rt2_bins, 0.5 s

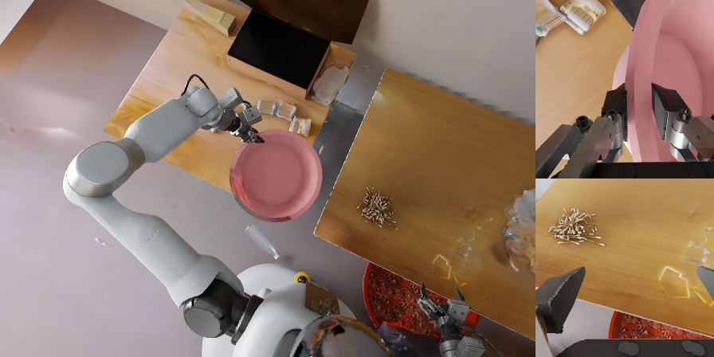R 291 -338 196, 77 21 -60, 27 -96 0, 98. L 476 348 204, 23 -50 -84, -62 -74 27, 22. Camera 109 138 1314, 22 11 -97, 44 -90 -1

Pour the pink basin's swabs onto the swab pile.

0 128 128 128 128 128 128 0 132 172 88 100 162 162 255
